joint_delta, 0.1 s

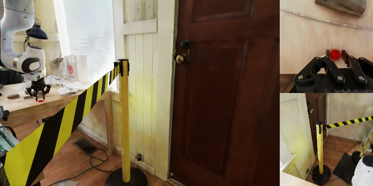R joints 20 36 24 -136 11 183 122, 357 404 21, 2 31 -95, 100 -7 0, 40. Camera -21 -697 329, 78 56 -28, 58 -81 -1

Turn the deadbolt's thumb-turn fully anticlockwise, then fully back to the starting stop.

R465447523478512465506501
